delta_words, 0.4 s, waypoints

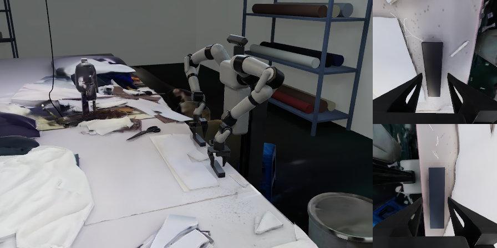R 82 784 1929, 11 94 -32, -95 1 -31, 55. L 161 788 1555, -1 100 0, 98 1 20, 55. Camera 822, 0 34 94, 100 0 0

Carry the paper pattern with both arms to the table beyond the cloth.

R left 16 up 43 away 10 tipaway 2 ccw 8 tipleft 7 open 1 L left 7 up 41 near 23 tipnear 1 cw 12 tipleft 3 open 1
